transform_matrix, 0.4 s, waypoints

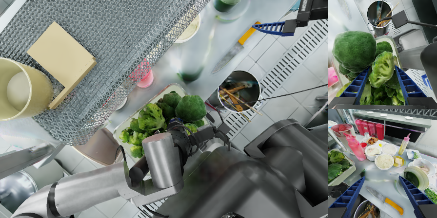R 234 -509 289, 70 40 -59, 49 -87 0, 102. L 127 -99 144, -15 -28 -95, -91 41 3, 72. Camera 255 -118 752, -2 1 -100, -74 -67 1
right matrix: 0.512 0.494 0.703 0.234 0.290 -0.869 0.400 -0.509 0.809 -0.001 -0.588 0.289; gripper: 0.102
left matrix: -0.377 -0.913 -0.155 0.127 -0.871 0.406 -0.276 -0.099 0.315 0.031 -0.949 0.144; gripper: 0.072

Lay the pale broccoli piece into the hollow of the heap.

left matrix: -0.380 -0.912 -0.155 0.127 -0.870 0.410 -0.276 -0.098 0.315 0.030 -0.949 0.144; gripper: 0.054
